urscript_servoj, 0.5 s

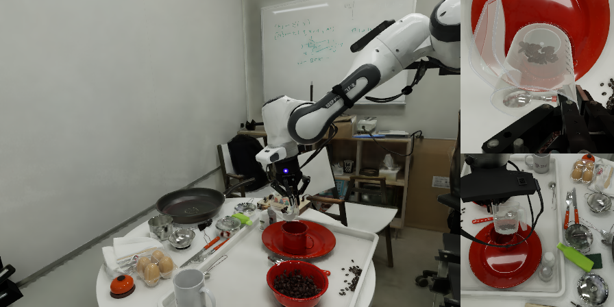R joints -46 44 42 -100 -40 120 -89, 602 -129 189, -17 -9 -98, -95 -24 19, 7. Camera 312 746 607, 50 -83 -26, -86 -50 -5
servoj([-0.8080, 0.7655, 0.7355, -1.7536, -0.7057, 2.0919, -1.5523])
rq_move(235)

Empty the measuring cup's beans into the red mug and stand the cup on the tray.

servoj([-0.6994, 0.6906, 0.5947, -1.8293, -0.9348, 2.0916, -1.3804])
rq_move(255)
